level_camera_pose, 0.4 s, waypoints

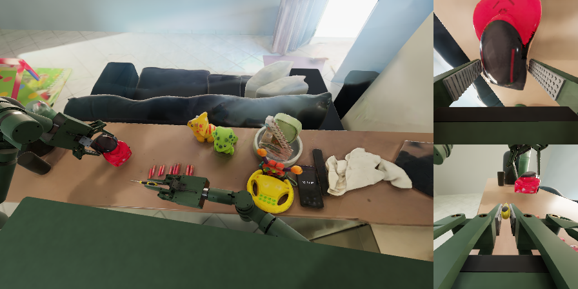R -242 651 248, -93 26 24, 25 0 97, 14. L -448 624 405, 11 93 34, -54 35 -77, 83. Base. Head 8 57. Camera 698, 0 84 54, 100 0 0
R440663312407526524525500597014 L388656351511593534446535423083 B500500500 E500500

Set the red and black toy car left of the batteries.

R440664312407526525525500597000 L388657351511593534446535423071 E500499
